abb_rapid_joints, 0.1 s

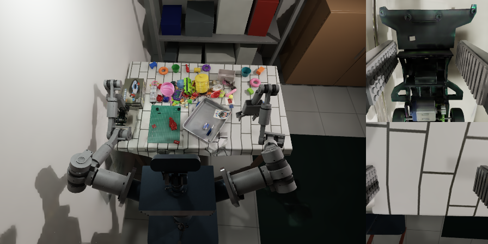R joints -61 80 119 -106 20 140 -3, 450 -417 127, -1 0 -100, 2 -100 0, 81. L joints 25 99 -118 -59 11 116 2, 555 416 62, 1 0 -100, -7 -100 0, 54. Camera -200 -37 1321, 47 2 -88, 0 -100 -2
T_ROB_R: MoveAbsJ [-61.4,79.6,118.9,-106.3,19.8,140.1,-2.8], vmax, fine, tool0;
T_ROB_R: g_MoveTo 80.6;
T_ROB_L: MoveAbsJ [25.1,98.6,-118.3,-58.7,11.2,116.1,1.7], vmax, fine, tool0;
T_ROB_L: g_MoveTo 54.0;

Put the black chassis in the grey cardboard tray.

T_ROB_L: MoveAbsJ [25.6,98.1,-117.3,-56.0,10.1,113.5,0.5], vmax, fine, tool0;
T_ROB_L: g_MoveTo 48.4;
